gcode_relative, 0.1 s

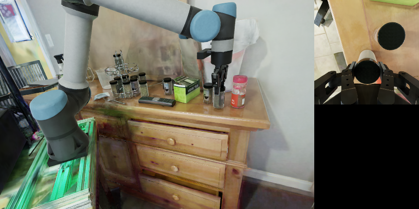R 638 -98 90, 0 0 -100, 82 57 0, 41. Camera 224 -609 355, 24 86 -44, 94 -32 -12

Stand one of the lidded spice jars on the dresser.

G91 G1 X-0.2 Y0.1 Z-1.5 A0.0 B0.0 C0.0 S1.6
